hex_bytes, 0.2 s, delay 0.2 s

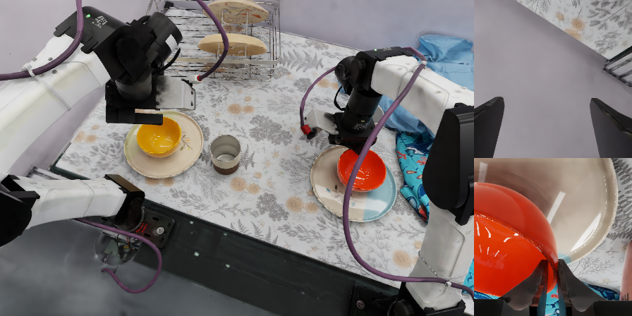R 294 632 380, 1 99 -12, -1 12 99, 7. L -236 480 408, -25 87 42, 1 43 -90, 69. Camera 697, 0 87 49, 100 0 0

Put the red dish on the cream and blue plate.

7EF7B269682B7EB8098AF8058017FF8118157F73CB
